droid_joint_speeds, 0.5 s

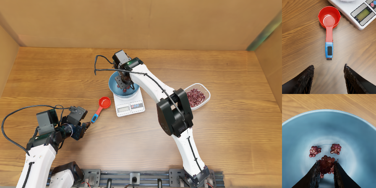R joints 35 134 118 -55 -1 1, 447 63 88, 30 21 -93, 58 -82 0, 18. L joints 18 54 24 -31 28 39, 231 242 86, 55 -31 -77, -48 -88 0, 51. Camera 13 -18 799, 46 -1 -89, 0 -100 1

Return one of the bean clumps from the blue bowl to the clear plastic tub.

[0.01, -0.01, 0.00, 0.01, 0.01, 0.01, 0.68, 0.00, 0.00, 0.00, 0.00, 0.00, 0.00, 0.47]
